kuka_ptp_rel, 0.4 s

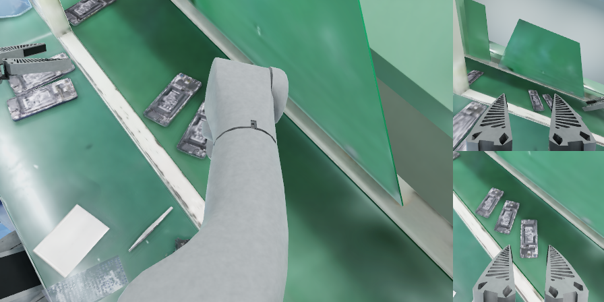R joints 44 -51 -104 -103 103 -58 -13, 542 -115 106, 24 24 -94, 71 -71 0, 94. L joints 124 -14 -14 -167 -25 30 -8, 342 271 202, 92 0 -39, 14 -93 33, 119. Camera 262 -451 834, 31 43 -85, 81 -59 0

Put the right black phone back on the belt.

R: PTP_REL {A1 -0.01, A2 0.10, A3 0.07, A4 0.05, A5 0.14, A6 -0.04, A7 -0.12}
R: GRIP(95.5)
L: GRIP(119.1)
